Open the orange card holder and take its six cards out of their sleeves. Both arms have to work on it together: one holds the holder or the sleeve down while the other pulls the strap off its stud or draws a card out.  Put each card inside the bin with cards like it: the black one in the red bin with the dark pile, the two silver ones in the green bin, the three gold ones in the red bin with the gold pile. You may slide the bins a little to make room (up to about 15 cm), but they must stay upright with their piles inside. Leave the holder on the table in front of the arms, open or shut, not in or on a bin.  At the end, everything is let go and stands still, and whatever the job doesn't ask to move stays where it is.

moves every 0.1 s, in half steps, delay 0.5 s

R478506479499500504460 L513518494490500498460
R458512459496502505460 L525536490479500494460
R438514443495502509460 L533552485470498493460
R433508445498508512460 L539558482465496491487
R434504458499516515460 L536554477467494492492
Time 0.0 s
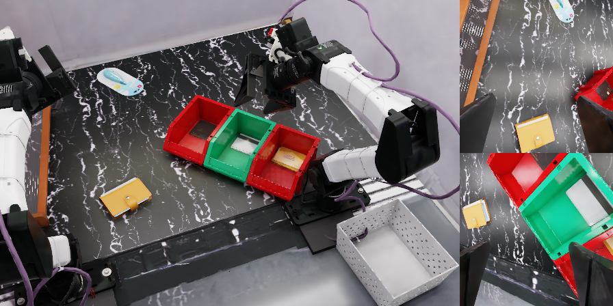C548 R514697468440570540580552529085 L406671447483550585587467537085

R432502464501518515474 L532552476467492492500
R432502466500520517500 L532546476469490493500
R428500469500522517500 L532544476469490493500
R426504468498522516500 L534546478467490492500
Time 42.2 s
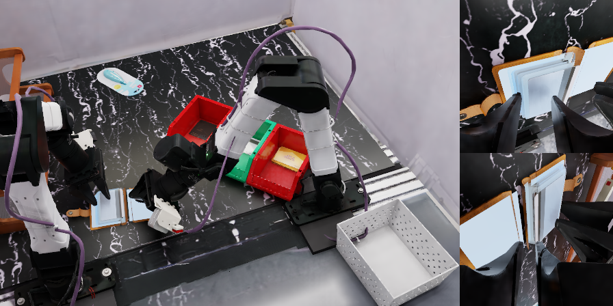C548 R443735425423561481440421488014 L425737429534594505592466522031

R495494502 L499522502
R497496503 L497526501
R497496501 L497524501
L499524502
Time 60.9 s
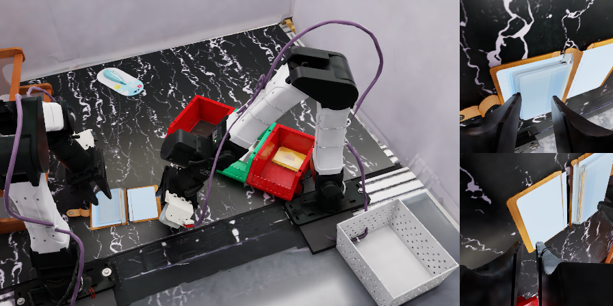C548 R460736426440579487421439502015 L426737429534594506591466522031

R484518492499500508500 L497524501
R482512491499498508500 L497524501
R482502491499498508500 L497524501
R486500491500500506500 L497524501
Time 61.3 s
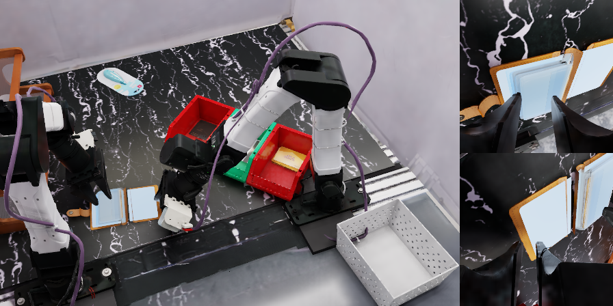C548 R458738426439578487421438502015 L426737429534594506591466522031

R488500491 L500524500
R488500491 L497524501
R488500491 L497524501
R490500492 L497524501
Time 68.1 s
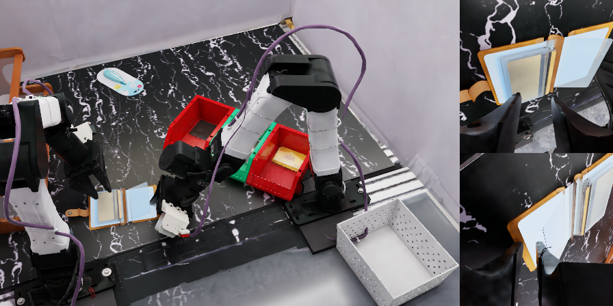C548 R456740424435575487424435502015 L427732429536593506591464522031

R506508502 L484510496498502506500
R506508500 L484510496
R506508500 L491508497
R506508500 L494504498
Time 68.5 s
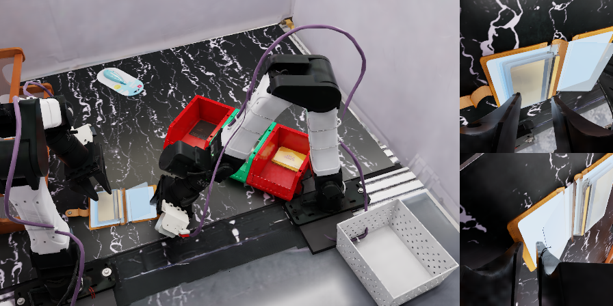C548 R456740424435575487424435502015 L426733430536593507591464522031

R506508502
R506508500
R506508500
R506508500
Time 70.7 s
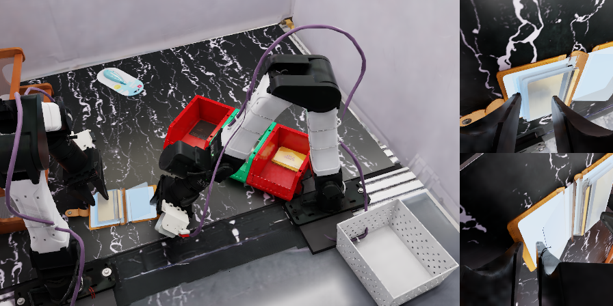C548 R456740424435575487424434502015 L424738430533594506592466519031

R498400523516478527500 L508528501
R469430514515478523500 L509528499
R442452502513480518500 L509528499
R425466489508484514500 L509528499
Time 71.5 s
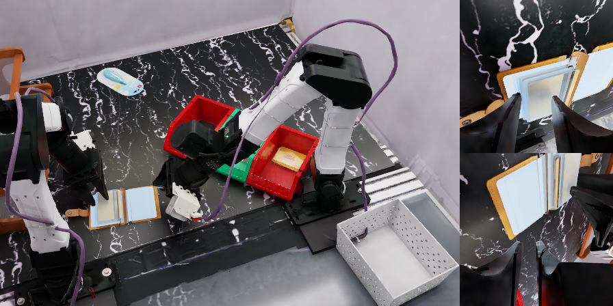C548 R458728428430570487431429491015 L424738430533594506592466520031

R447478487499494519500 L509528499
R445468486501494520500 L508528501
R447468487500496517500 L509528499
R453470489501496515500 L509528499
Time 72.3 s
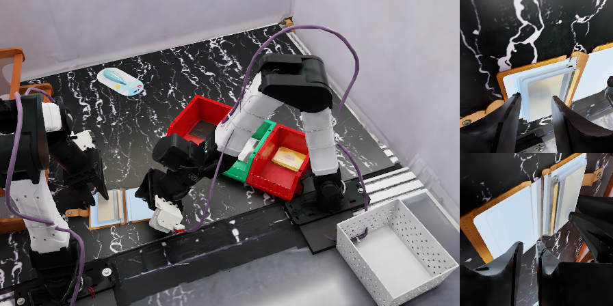C548 R446737427428568485433426488015 L424738430533594506592466520031

R466470494500498511500 L509528499
R470464493500498511500 L509528499
R474464495500498511500 L509528499
R478466496500498511500 L509528499
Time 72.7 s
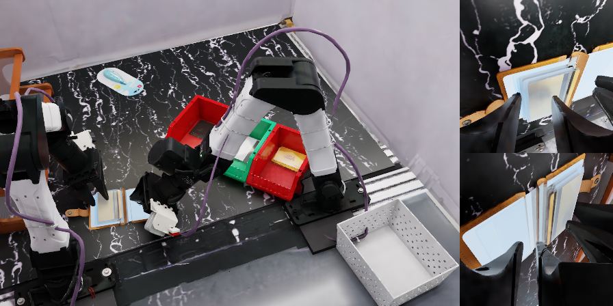C548 R444738426428567485434426488015 L424738430533594506592466520031

R478466496500498511500 L509528499
R477466498501498509500 L509528499
R480468497501498509500 L508528501
R484474498502498507500 L509528499
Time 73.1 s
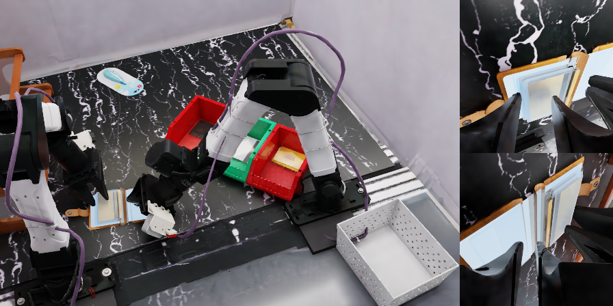C548 R442739426427567484434426488015 L424738430533594506592466520031

R494486498 L509528499
R501490498 L509528499
R500492500 L509528499
R500492500 L508528501
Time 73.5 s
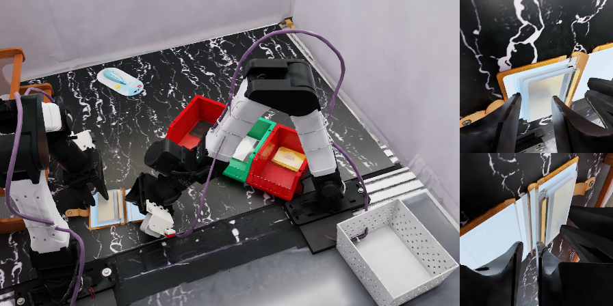C548 R441737425426565484436424488015 L424738430533594506592466520031

R500492500 L508528501
R500492500 L509528499
R500492500 L509528499
R500492500 L509528499
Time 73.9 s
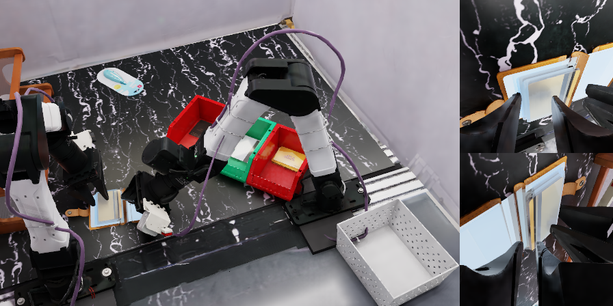C548 R439736425425564484437423487015 L424738430533594506592466520031

R502494501 L509528499
L509528499
L509528499
R502506501 L509528499
R502506501 L509528499
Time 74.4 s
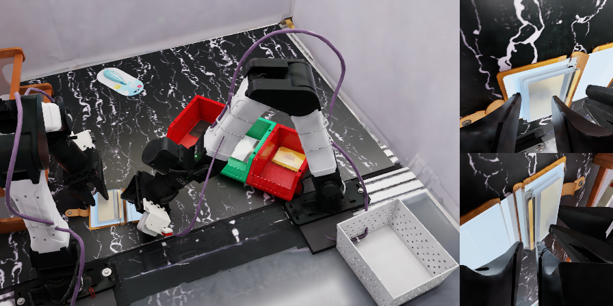C548 R439735425425564484438423486015 L424738430533594506592466520031

R502504501 L509528499
R502504501 L509528499
R502504501 L509528499
L509528499
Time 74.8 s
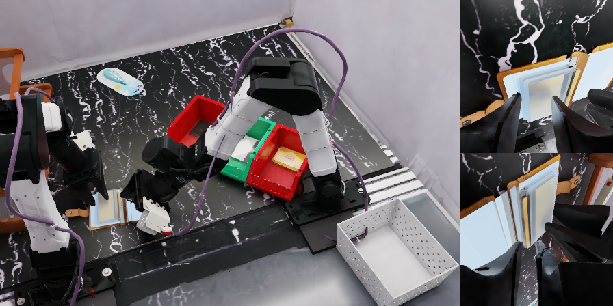C548 R439734425424563484438423486015 L424738430533594506592466520031

R508490501501500492500 L509528499
R514478503503500482500 L509528499
R519462505505500474500 L509528499
R519448505506500472500 L509528499
R513476505506500479500 L509528499
R514514503505502481500 L509528499
R512546502504502482500 L509528499
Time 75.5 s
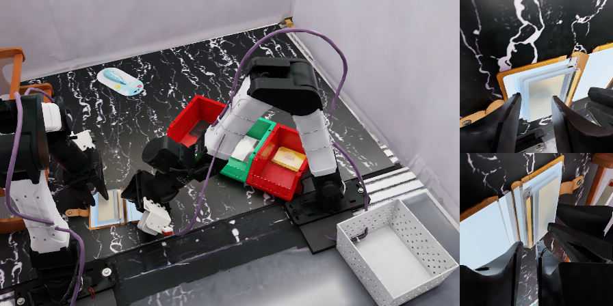C548 R441735425427566484435425486015 L424738430533594506592466520031

R507546503503502486500 L509528499
R499544502504502489500 L509528499
R495544502503502491500 L509528499
R490544503503502493500 L509528499
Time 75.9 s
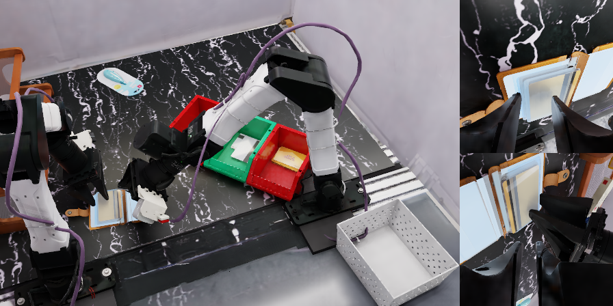C548 R440725425431570485431429485015 L424738430533594506592466520031

R489542502503502493500 L509528499
R487538501 L509528499
R487530501 L509528499
R491524501 L509528499
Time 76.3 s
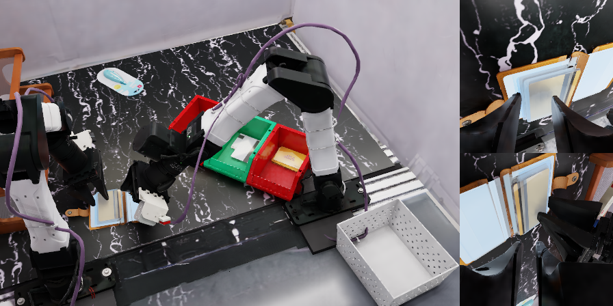C548 R441728425433572485429431485015 L424738430533594506592466520031

R493522502 L508528501
R492520504 L509528499
R492520504 L509528499
R492520504 L509528499
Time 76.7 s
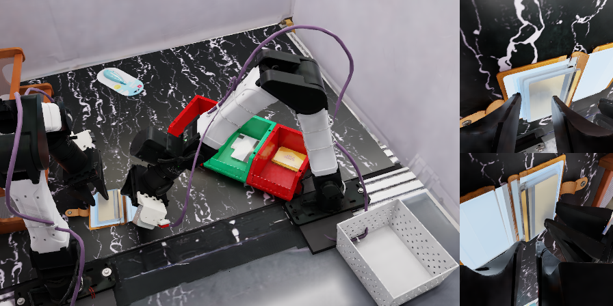C548 R440731425435574485427433485015 L424738430533594506592466520031

R494518504 L509528499
R497512503 L509528499
R497502501 L509528499
R496496500 L509528499
R498496499 L509528499
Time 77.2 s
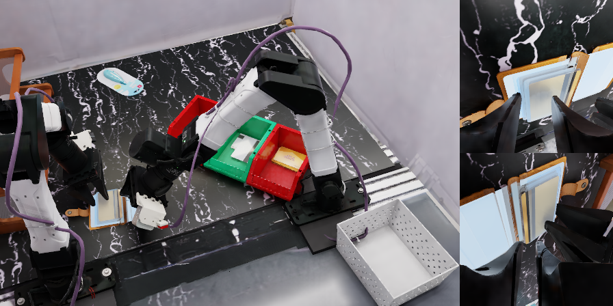C548 R439732425435575485427433484015 L424738430533594506592466520031

L509528499
L509528499
L509528499
L509528499
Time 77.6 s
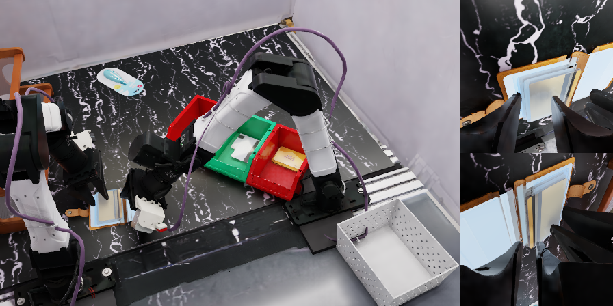C548 R439734425435575486427434484015 L424738430533594506592466520031

R498506499 L509528499
R494512498 L509528499
R491516497 L509528499
R489518496 L509528499
R490512498 L509528499
R487508500 L509528499
R485508499 L509528499
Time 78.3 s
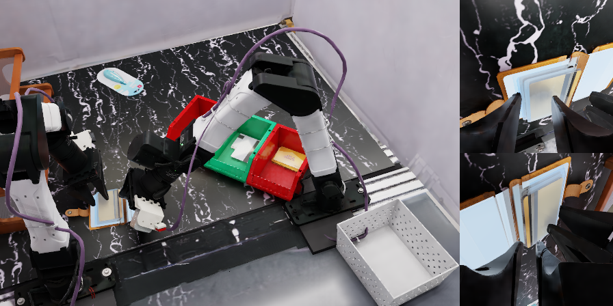C548 R439734425435575486427434484015 L424738430533594506592466520031

R484510498 L509528499
R485514499 L509528499
R490510498 L509528499
R494506500 L509528499
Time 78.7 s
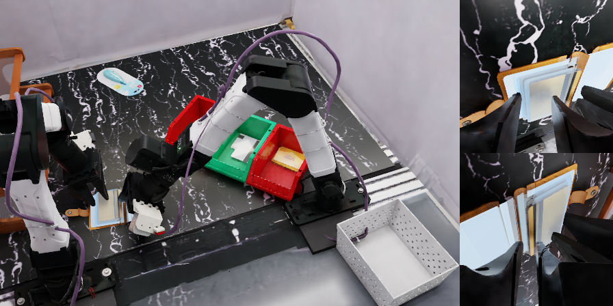C548 R438737425436576486426435484015 L424738430533594506592466520031

R496500500 L509528499
R496498500 L509528499
L509528499
L509528499
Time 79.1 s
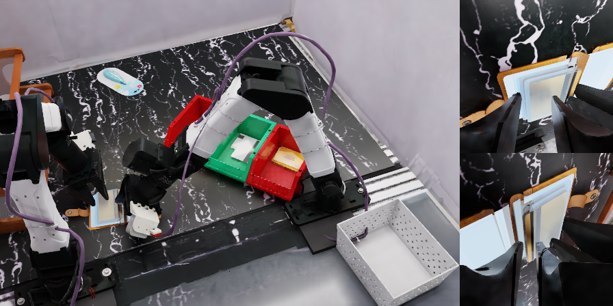C548 R436739424436575486426434484015 L424738430533594506592466520031

L509528499
L508526501
R498500499499500502495 L509528499
R498500499499500502495 L509528499
R498500499499500502495 L509528499
R498496499501500503495 L509528499
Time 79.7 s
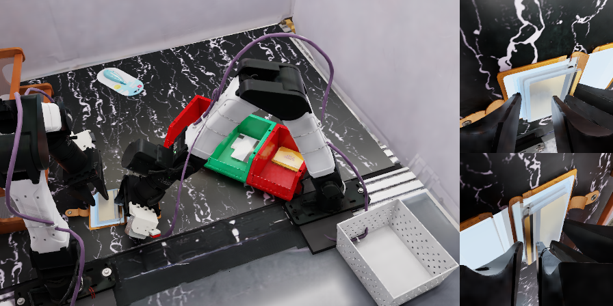C548 R435739424436575486426434484015 L424738430533594506592466520031

R498496499501500503495 L509528499
R498496499499500502495 L509528499
R506496502499500502507 L509528499
R512498502 L509528499
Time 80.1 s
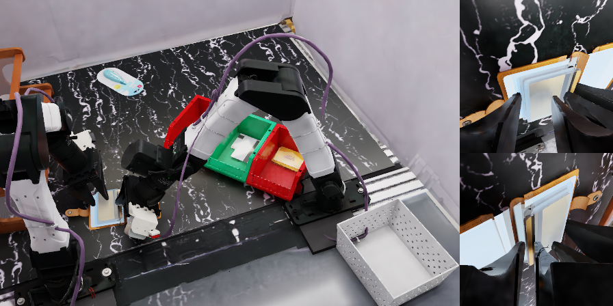C548 R435739424436575486426434485011 L424738430533594506592466520031

R518498504 L509528499
R524498505 L509528499
R528498506 L509528499
R532498506 L509528499
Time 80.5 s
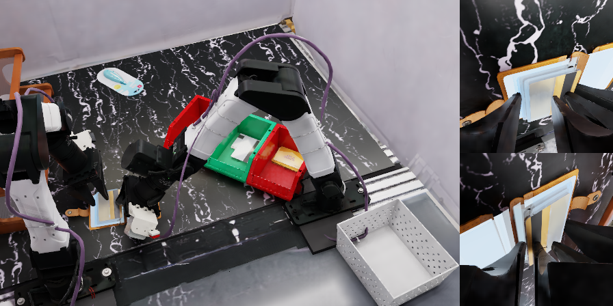C548 R435739424436575486426434485010 L424738430533594506592466520031

R538498506 L509528499
R541498505500498494500 L509528499
R539500504500498494500 L509528499
R533502504501498492500 L509528499
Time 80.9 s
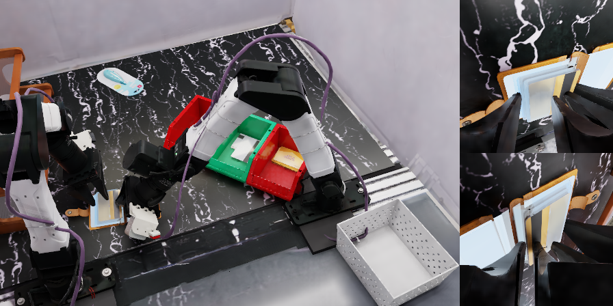C548 R435739424434574486428432485010 L424738430533594506592466520031

R529502502501498492507 L509528499
R526502503501498492500 L509528499
R528502504501498492500 L509528499
R526504503501498492507 L509528499
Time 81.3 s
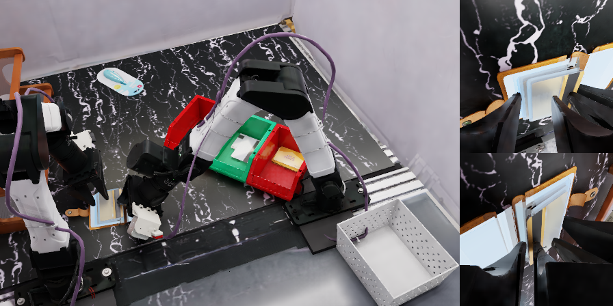C548 R437739424433573487429431485007 L424738430533594506592466520031

R520504503500498494500 L509528499
R510502502 L509528499
R502500501498498499507 L509528499
L509528499
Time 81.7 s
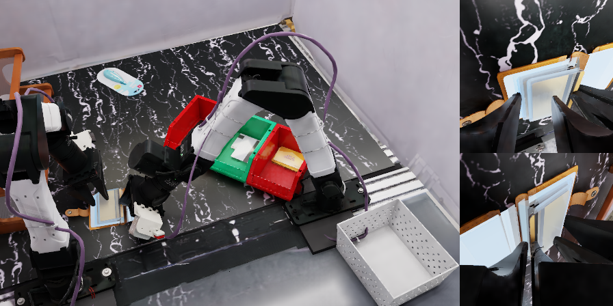C548 R438738424433573487429432485004 L424738430533594506592466520031

R496496500 L509528499
R496496499499500502507 L509528499
R496496499 L509528499
R496496499 L509528499
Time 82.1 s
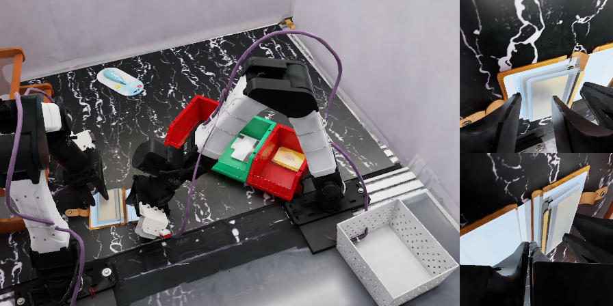C548 R441739425436575487426434484002 L424738430533594506592466520031

R496496499 L509528499
R496496499 L509528499
R496496499 L509528499
R496496499 L509526499
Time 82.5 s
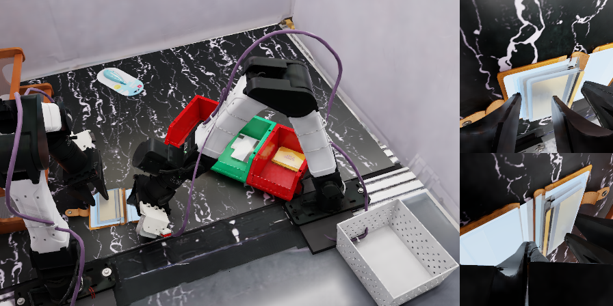C548 R441739425436575486427434484000 L424738430533594506592466520031

R496496499 L509528499
R496496499 L509528499
R496496499 L509528499
R496496499 L509528499
R496496499 L509528499
R496498499 L509528499
R497496501 L509528499
R506476502498502510515 L509528499
R517458506496502516515 L509528499
R528442506493500523512 L509528499
R531438507493500525500 L509528499
R511468504494500517500 L509528499
R495502502495500509500 L509528499
R485528499 L509528499
R492538499 L509528499
R494546500496500492500 L509528499
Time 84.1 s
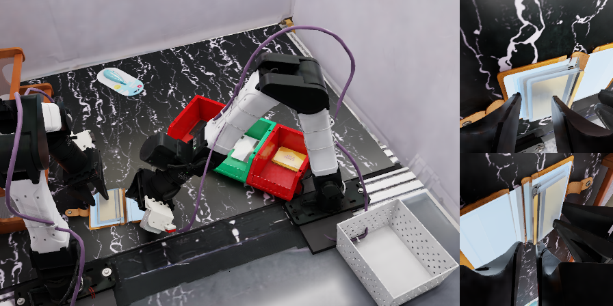C548 R444730425428568485434427484015 L424738430533594506592466520031

R492548499496500492500 L509528499
R488546498496500492500 L509528499
R486546497498500493500 L509528499
R484542496498500495500 L509528499
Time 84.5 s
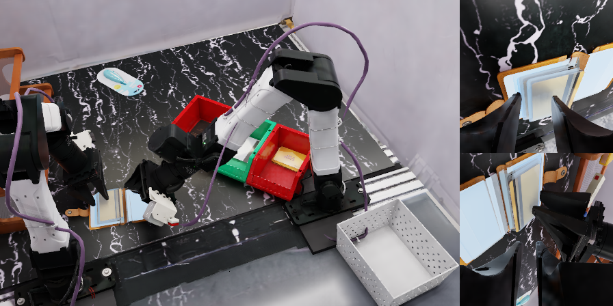C548 R442726425423562484439422485015 L424738430533594506592466520031

R484532496 L509528499
R486526497 L509526499
R488522498 L509526499
R490522498 L509528499
